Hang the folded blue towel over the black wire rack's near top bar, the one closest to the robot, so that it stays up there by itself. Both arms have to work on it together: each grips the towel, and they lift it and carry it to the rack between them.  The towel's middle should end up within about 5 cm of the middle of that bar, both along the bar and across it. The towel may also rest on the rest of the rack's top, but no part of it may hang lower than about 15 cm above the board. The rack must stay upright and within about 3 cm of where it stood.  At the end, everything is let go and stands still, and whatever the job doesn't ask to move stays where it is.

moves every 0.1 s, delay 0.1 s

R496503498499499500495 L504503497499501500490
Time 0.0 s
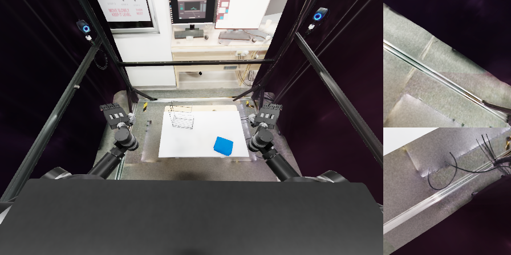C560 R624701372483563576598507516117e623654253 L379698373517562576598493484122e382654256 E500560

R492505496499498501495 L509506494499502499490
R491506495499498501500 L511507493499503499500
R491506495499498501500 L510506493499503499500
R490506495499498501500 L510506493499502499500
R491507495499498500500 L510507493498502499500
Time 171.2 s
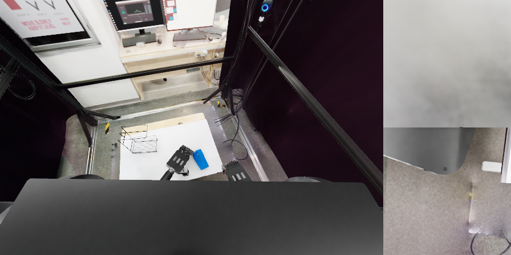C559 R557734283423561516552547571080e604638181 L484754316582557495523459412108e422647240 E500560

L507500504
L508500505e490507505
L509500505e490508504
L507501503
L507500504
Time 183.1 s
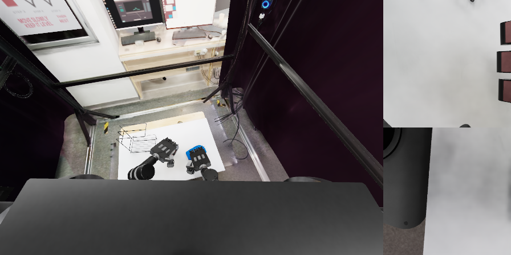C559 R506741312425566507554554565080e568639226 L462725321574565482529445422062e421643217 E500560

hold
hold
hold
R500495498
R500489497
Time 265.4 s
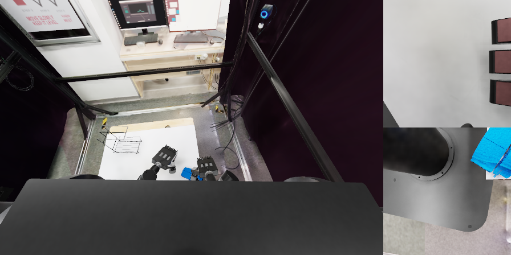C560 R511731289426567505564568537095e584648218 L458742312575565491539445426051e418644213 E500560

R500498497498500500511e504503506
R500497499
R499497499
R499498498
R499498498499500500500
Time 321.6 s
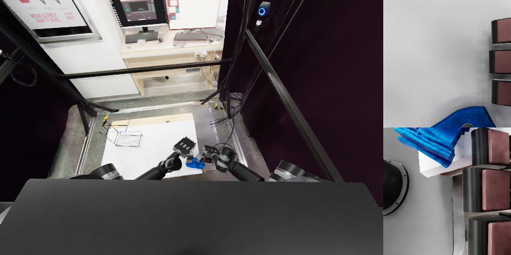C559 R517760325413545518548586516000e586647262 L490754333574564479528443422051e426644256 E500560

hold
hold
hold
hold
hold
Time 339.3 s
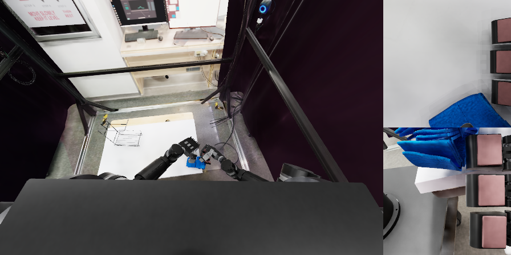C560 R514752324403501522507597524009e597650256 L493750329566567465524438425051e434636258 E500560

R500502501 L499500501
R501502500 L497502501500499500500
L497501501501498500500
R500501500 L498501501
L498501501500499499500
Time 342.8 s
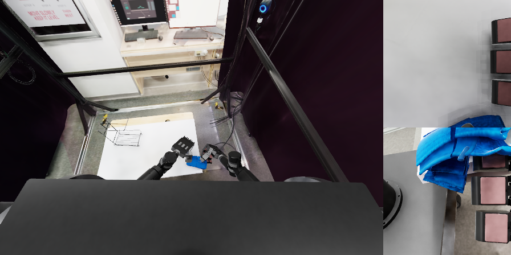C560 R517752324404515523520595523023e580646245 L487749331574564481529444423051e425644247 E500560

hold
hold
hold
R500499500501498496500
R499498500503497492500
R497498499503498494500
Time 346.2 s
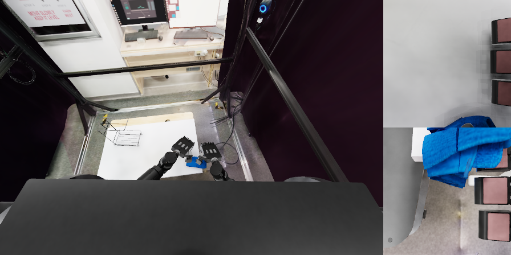C560 R516748323414547520550568554028e573645233 L487749331574564481529444423051e425644248 E500560

L503501501
L503501501500500501500
L502500501
L502500501
L502501501
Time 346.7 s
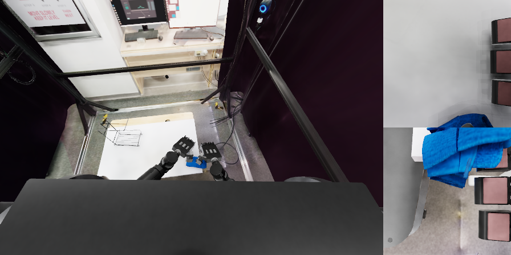C560 R516748323414547520550568554028e573645233 L488749331574565481530444423051e426643249 E500560

L503501501499500501500
L502501501
L503500501
L502501500
L502501500
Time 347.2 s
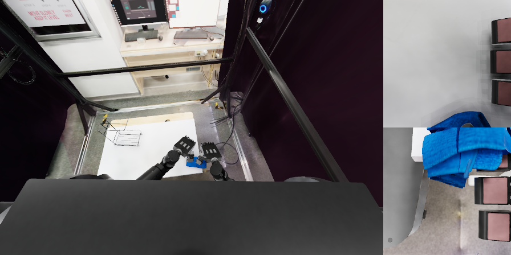C560 R516748323414547520550568554028e573645233 L489749332573565481530443423051e427642251 E500560

L503501500
L503501500
L502500500
L502500500499500500500
L503501500
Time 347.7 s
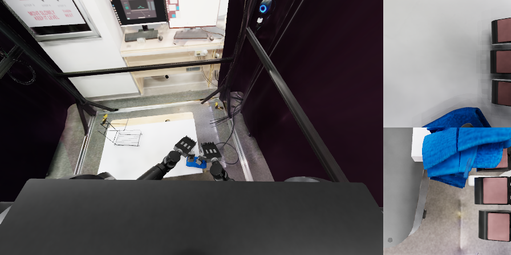C560 R516748323414547520550568554028e573645233 L491750332573565480530443423051e428642252 E500560

L503501501
L502501500
hold
hold
hold
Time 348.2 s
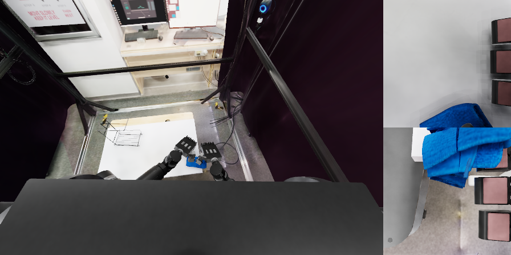C560 R516748323414547520550568554028e573645233 L492750331573565480530443424051e429641253 E500560

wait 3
R501500500500501501500 L500500499499500501500
L500500498
L500501497
R500500500500501501500 L498501497
L498500497
L499501498
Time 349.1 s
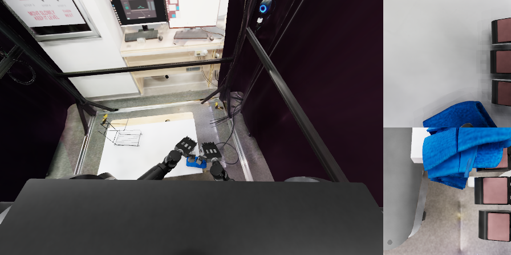C560 R516747323414546521550568553028e573645233 L492750330573565480531442424051e429641252 E500560

R501501500500501502500 L499501498500501501500
Re507504500 L498500498
L498501497
L498501497
R500500499500501502500 L498501498
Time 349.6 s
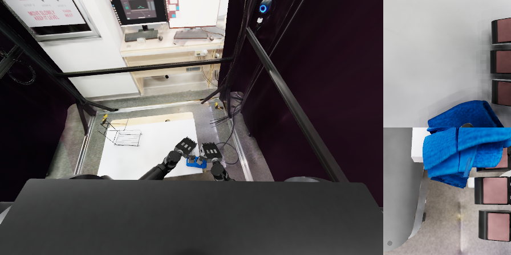C560 R516748323413545522549569553028e574646232 L491750329572566479530443424051e429641250 E500560

L499501498499501500500
L498501498
R500500500500501501500 L498501498500501501500
L498501497
L498501498
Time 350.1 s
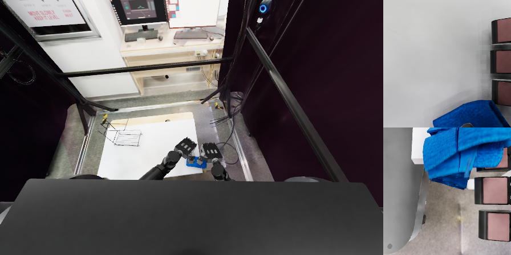C560 R516747323413544523549570553028e575646232 L491750328572566478529442424051e429642249 E500560

R500500500500501501500e507504501 L498501498500501500500
R501500500e508504501 L498500498
R501501501500501501500 L497501498
L498501498500501501500
R500500500500500501500 L498501498
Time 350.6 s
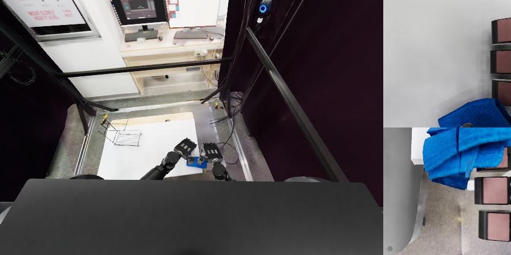C560 R516748323413543524549570552028e577647233 L490750327572566477528442423051e429642247 E500560

L497501498
L498501497500501500500
L498501498
R501500500500501502500 L497501499
L498501498499501500500
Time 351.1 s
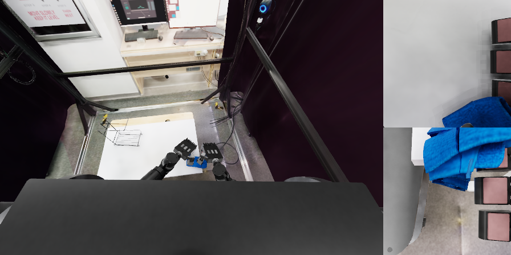C560 R516747323412541524548571552028e578647233 L490749326572566476527443423051e428643246 E500560

R501501500499501501500 L498501498
L497501499
R500500500500501502500e508504501 L498501498500501500500
Re509504501 L498501498
R501500500500501502500 L497502498500501501500
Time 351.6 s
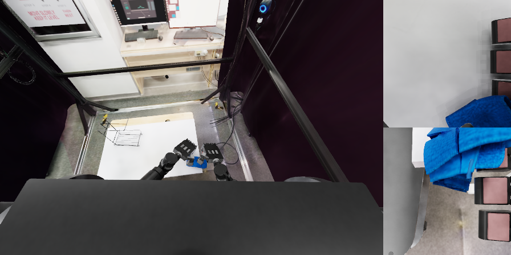C560 R516747323412540525547572551028e579648233 L490749325572565474525442423051e427643245 E500560

L498501498
R501501500 L499501500499501499493
R501501500500501502500 L500501501499500498493
R501500500500502503500 L499501503
L500501502500500499500
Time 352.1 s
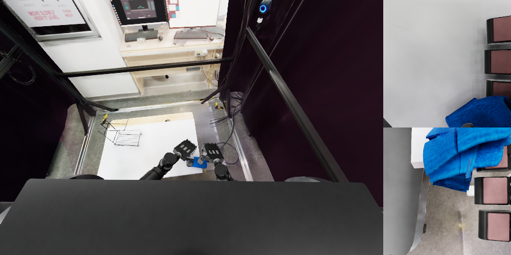C560 R517747323411538526546574550028e580649233 L490750324573563473523441423044e426644245 E500560

R501501500500501502500
R500501500 L498500502500500500494
L500500503500500499494
L500501503
L499501503500501500500
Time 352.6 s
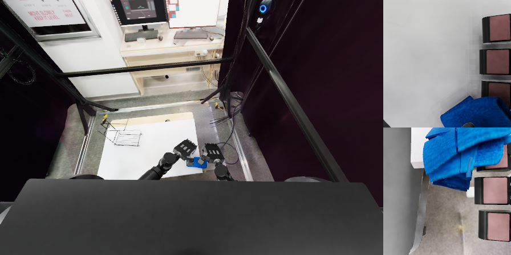C560 R517747323411536527545574549028e581649233 L491749325574561473522440423037e424645246 E500560

L500501502500500499500
L500501503
Re506503501 L499500503500500499500
Re506503501 L500500503500500499494
L500501503500500499494
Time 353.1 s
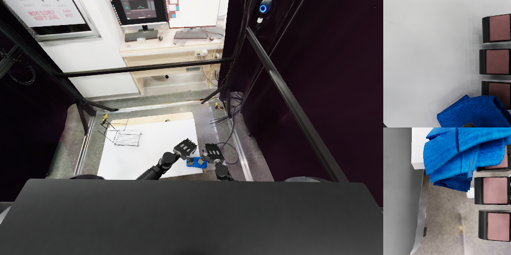C560 R517748323411536527545574549028e582649233 L492749325576559473520439423033e422646248 E500560

L500500503
L499500503500501500500
L500500503500500499500
L500500504
L499500503
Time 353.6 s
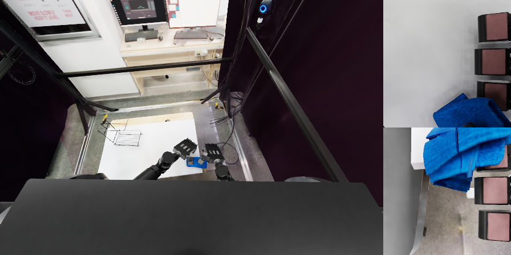C560 R517748323411536527545575549028e583650233 L493750326578557473519438424030e419647250 E500560

hold
hold
hold
hold
hold
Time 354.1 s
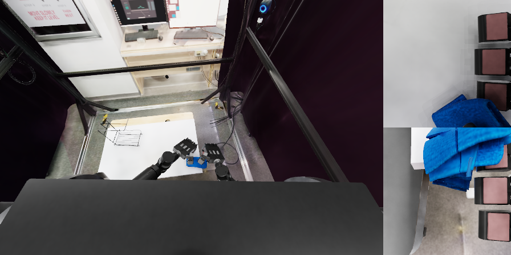C560 R517747323411536527545575549028e583650234 L493749327577557473519438424030e419646251 E500560

hold
hold
hold
L503500499499498497500
R499501500 L505500499498496494500
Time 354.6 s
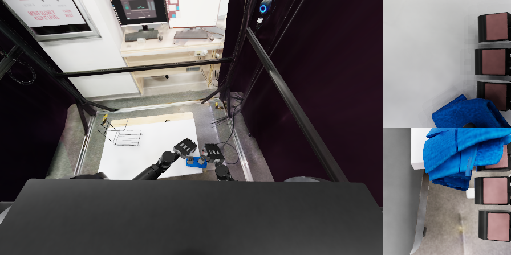C560 R517747323411536527545575549028e583650234 L493749326578556473519438424030e419647251 E500560

R498503501500500499493 L503502500499498497493
R498504501500500499493 L501503502500501500493
R498504501 L502502502
R499502501 L501501502
R499502501500500500493 L501502501500500500494
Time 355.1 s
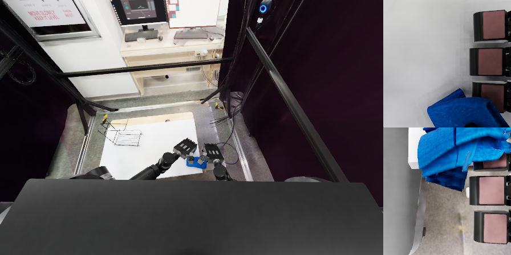C560 R516749324411537528546574549021e582649236 L494750327581553474518436425023e416647255 E500560

R499503501500500501493 L501502501500500500494
R499504501 L500502501
R499504501 L501502501
R499502501
hold
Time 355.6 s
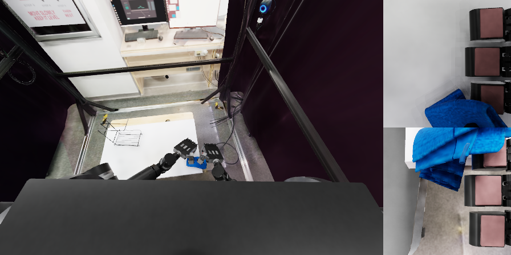C560 R516750324411536527545574549013e582649238 L495751327581553474518436426016e415647257 E500560

R499502500 L500501500500500500494
R499503500 L500502500500500500494
R499503500e503501506 L500503501
R499503500e504502506 L500503501
R500502501 L500502500
